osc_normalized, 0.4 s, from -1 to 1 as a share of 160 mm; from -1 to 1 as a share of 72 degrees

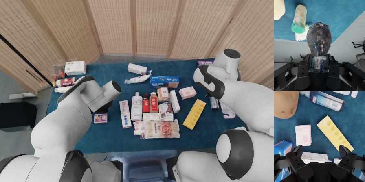R 423 -384 222, 0 0 -100, -98 -20 0, 80. L 315 374 208, -19 76 -62, -97 -23 1, 35. Camera 8 39 1064, 46 -1 -89, -6 -100 -2

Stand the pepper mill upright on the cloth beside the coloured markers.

[0.000, 0.000, 0.000, 0.000, 0.000, 0.000, -0.89, -0.338, 0.167, -0.425, 0.148, 0.038, -0.007, 1.00]
